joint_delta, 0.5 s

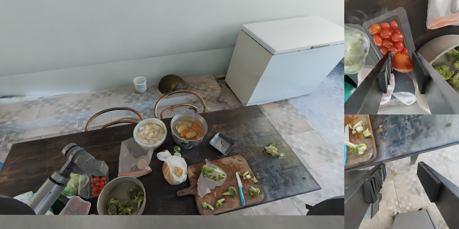R joints 25 -62 -56 -102 65 30 -20, 213 -656 172, 47 13 -87, 2 -99 -14, 44. L joints 86 86 -74 -99 2 106 -28, 363 399 139, -1 0 -100, -8 -100 0, 25. Torso joints 292. Base. Camera 65 -1 1028, 63 0 -77, 0 -100 0

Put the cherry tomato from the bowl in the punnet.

R500500500500500500500501 L501473472585476404520498 B500500500
